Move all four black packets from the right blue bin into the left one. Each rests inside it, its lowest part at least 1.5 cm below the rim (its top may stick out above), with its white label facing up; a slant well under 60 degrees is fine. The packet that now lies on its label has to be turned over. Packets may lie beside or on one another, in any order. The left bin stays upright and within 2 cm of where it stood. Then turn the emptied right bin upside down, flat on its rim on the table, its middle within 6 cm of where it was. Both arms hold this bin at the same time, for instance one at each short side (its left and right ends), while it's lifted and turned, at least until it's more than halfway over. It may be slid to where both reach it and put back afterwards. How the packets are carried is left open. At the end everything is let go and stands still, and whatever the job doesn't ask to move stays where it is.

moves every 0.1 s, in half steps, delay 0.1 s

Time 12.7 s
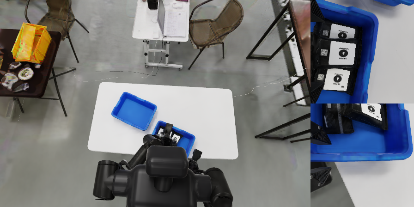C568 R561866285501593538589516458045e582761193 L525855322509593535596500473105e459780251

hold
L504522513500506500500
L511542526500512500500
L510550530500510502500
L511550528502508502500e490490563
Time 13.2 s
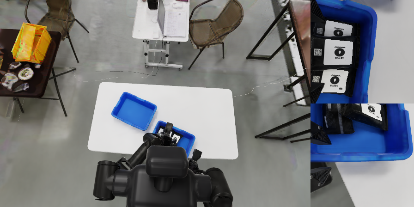C568 R560866285501593538589516458045e582761193 L526860325511593534595500469105e458779256

L511546522500506500500e491490557
L499544522502504502500
L502522512502502502460
L506506499500502502460
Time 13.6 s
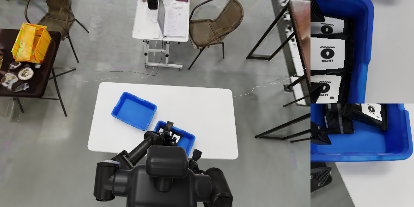C568 R560866285501593538589516458045e582761193 L527869329512593534594500467103e458778264

L506498499500502500460
L502500498500502500460
L500502498500500500472
L500502498500500500473
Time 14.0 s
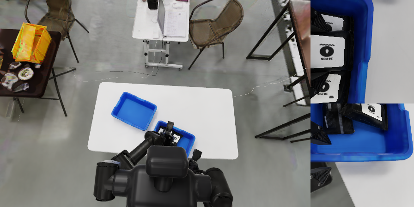C568 R560866285501593538589516458045e582761193 L528869329512593534594500467073e458778265

L500500498500500500473
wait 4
R506474501 L499472496
R512446501500498500500 L499442494
R538428535502486500540 L478412513502500498490
R557424563502476498540e587496543 L456398529504502499490e440498511
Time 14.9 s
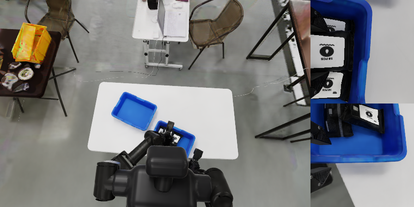C568 R561859285498593537590517459050e585759193 L527862328511594533594501466073e456778264

R580444603505468495540e602512583 L420432561510502499490e416490530
R582472621504462497531 L399470584514504500490
R587482628506458497520 L388490587512502499490
R587480628507452495510 L390492589512502499490
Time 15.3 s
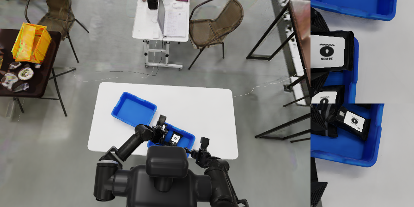C568 R572851302488593535597519483097e603760208 L511851339513592538593501464073e441776268

R576482600505448495500 L388492591512502501490
R569482579507446495500 L390492589512502501490
R553486541504444497500 L388494589512502501490
R542488517502444496500 L388494587512502501490
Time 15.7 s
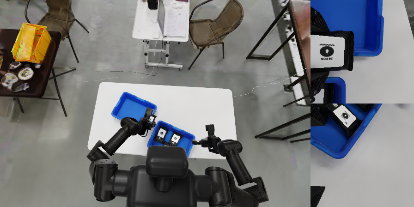C568 R584849318474592531596519521104e620753230 L489851355515588544592503462073e426770273

R534492500500444496500 L388494587512502501490
R531494496502444496500 L389496585512502501490
R529494494502444496500 L389496585512502501490
R528494489502446498500 L389496585510504501490
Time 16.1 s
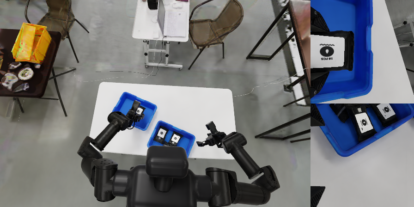C568 R588848317464591519579519559104e629742240 L467851372516585551592506460073e417763278

R525492493502446498500 L407532571508502501490
R527494491502446498500 L422568559508500501490
R521494497502460498500 L465592522
R520496499500472498500 L489594507
